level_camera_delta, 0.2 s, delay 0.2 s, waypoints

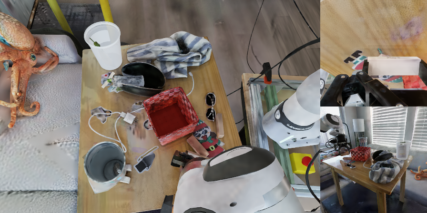R 109 614 143, 16 87 48, -94 -2 34, 74. Camera 649, 0 89 45, 100 0 0

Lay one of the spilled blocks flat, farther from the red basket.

R535462479455477506460
